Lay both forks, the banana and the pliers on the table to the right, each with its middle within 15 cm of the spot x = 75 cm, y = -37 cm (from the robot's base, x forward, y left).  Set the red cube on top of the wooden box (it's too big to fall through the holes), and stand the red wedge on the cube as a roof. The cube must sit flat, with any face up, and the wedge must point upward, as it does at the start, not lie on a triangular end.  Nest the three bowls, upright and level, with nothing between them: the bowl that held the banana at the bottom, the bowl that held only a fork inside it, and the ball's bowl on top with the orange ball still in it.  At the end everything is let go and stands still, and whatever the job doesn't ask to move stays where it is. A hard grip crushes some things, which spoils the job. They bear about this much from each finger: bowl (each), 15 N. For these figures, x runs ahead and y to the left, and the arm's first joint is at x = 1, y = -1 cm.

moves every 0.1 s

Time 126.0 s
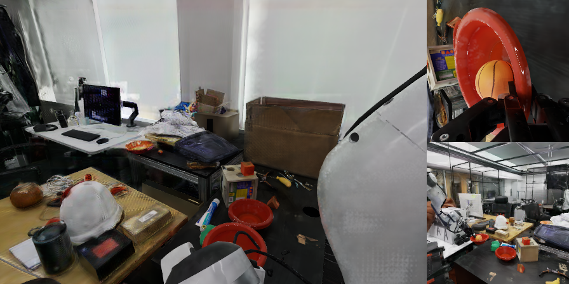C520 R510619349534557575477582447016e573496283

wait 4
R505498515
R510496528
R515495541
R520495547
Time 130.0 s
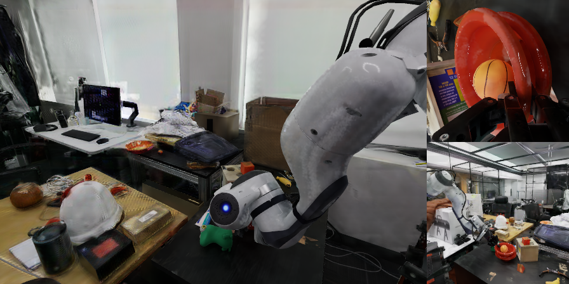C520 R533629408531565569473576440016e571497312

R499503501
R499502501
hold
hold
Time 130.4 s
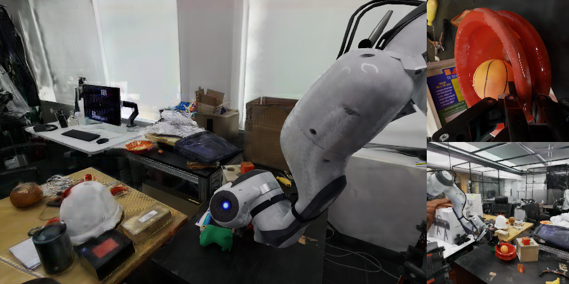C520 R532629408530567568473574439016e571497312

hold
hold
hold
R500498498500500500513
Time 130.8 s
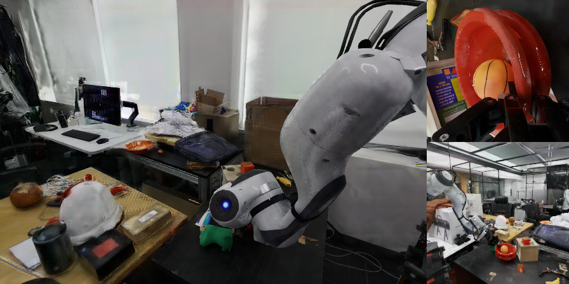C520 R532629408530567568473574439017e571497312

R500495497500500500513
R497495492500500500511
R496494487
R494493483
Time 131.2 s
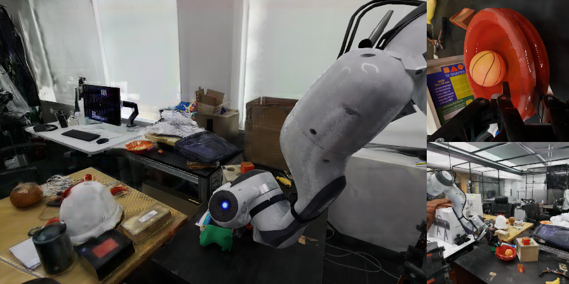C520 R531629407530567568473574439030e571497312

R494492479
R494482477
R495473476
R505463485497502501500
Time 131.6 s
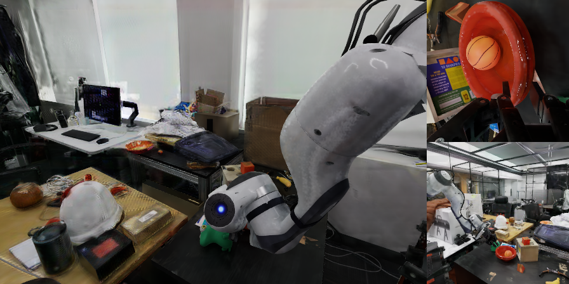C520 R527628403528568568473574438030e571496309

R516457493494503502500
R531466508490503504510
R540477519487503506510
R545488527485502507509
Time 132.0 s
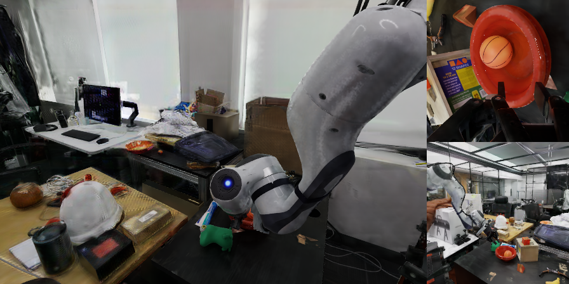C520 R531620407525573563469568433040e573486313

R537494519488502505500
R534496516488501505507
R531498513487501506507
R532498515486500507506
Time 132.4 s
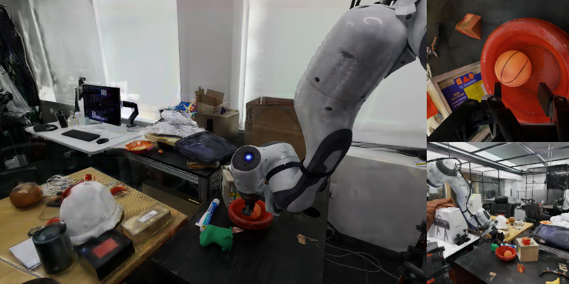C520 R539621416522580556465560428047e576482324

R526497509489500505500
R527496512488501506507
R528496513488501507507
R530497516486500508505
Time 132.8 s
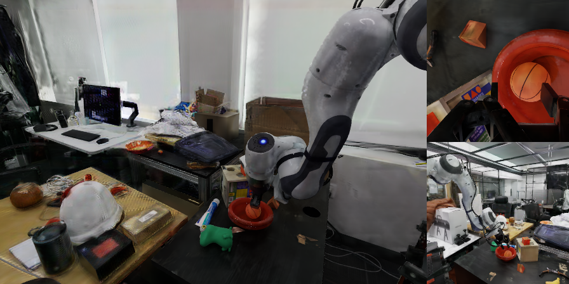C520 R547622425516587546461548422054e583479338

R524496510489500506500
R525496513488500506506
R525496513488500506506
R525497517486500508507
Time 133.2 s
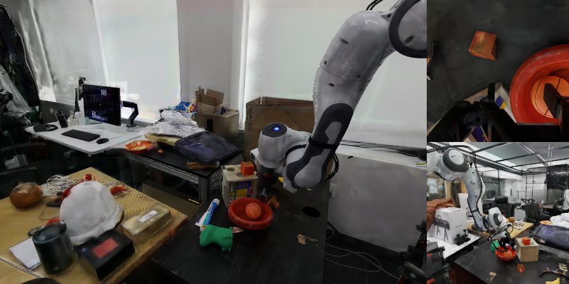C520 R556623433511593535458537417060e593477352

R518496512490500506500
R518496515491500506510
R516497513491500505510
R513499510491500505509
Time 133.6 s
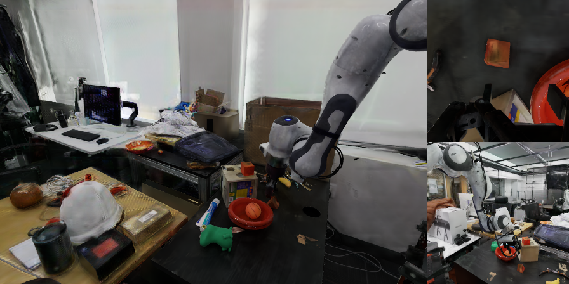C520 R563623440504596527455526415069e606476363

R513499510491500504500
R512500508492500502500
R509501504493499501500
R505502501494499501500
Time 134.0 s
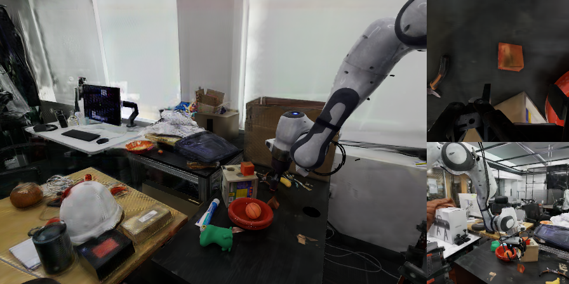C520 R567622445499598521454519413070e615476369

R503504499495499500500
R502505498495499500500
R503506498495499499500
R503506498495500500500
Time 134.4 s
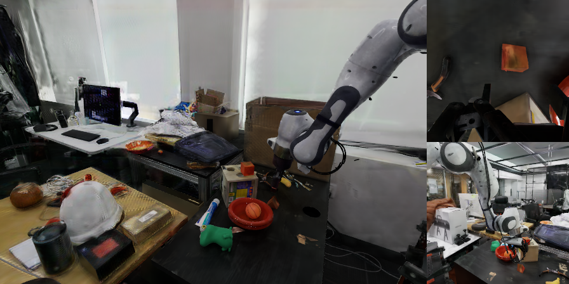C520 R569622447498598518454515413070e619477372

R503505498495500499500
R501505497496500499500
R499505495497499499500
R497505493497499498500
